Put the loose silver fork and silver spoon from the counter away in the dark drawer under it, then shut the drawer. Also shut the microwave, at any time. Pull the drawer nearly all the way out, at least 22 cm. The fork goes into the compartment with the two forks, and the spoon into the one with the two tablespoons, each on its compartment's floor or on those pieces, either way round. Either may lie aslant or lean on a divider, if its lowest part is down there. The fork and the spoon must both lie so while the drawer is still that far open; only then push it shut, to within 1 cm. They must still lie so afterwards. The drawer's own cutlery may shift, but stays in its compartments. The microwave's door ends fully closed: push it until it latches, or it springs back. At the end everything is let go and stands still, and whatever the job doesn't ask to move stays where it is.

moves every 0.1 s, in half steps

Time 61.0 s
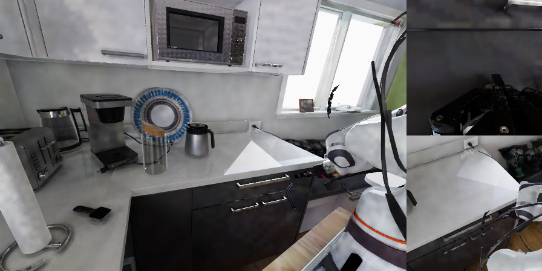C519 R648632465453566558415481451000e682501358

R517484504
R526478474
R534472447
R530476437
R530446416500500500540
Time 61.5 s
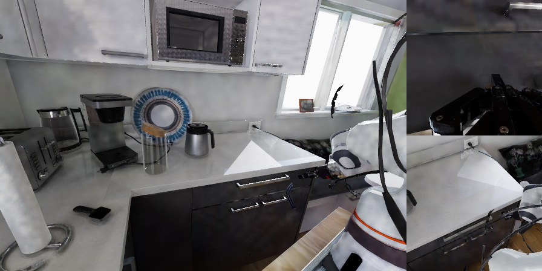C519 R652630460454565560413482453001e683499353

R526414402500498500540
R519370412499496498540
R514340420497496497540
R505374435493496499540
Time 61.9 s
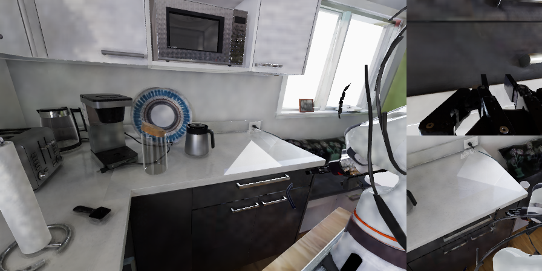C519 R657615453454562563413483453035e681488343

R495420446490496498540
R488464455488498498540
R486486467491500499539
R490492476493500503530
